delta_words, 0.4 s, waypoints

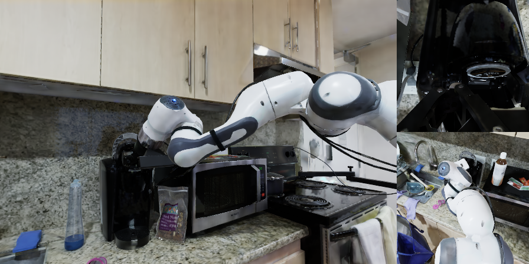R -245 96 773, -50 61 61, -77 0 -64, 50. Camera 375, 0 -5 100, 100 0 0

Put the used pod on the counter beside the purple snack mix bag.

R right 3 up 31 away 1 tipnear 1 close 41
